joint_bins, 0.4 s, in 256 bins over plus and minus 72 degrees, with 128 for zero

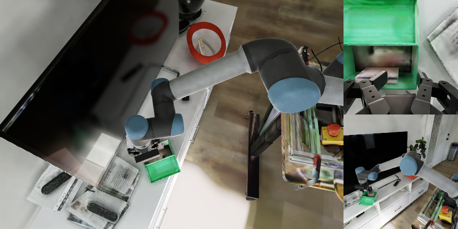R joints -168 -24 51 -117 -90 -102, 788 309 262, 0 -1 -100, 91 42 0, 52. Camera 644 595 1215, 4 -45 -89, -100 -6 -2

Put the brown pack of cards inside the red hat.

128 124 130 131 128 128 190
